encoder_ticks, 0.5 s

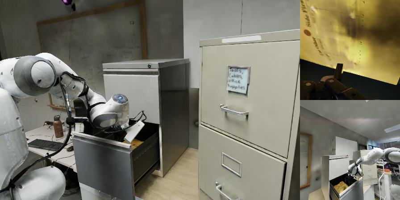R joints 84 6 -72 -133 51 149 -123, 569 158 245, 31 38 -87, -94 -1 -34, 87. Camera -174 -560 735, 81 54 -23, 55 -83 -5
3005,2119,1230,533,2627,3748,652,87

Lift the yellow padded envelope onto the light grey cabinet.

3008,2150,1233,522,2636,3744,634,87
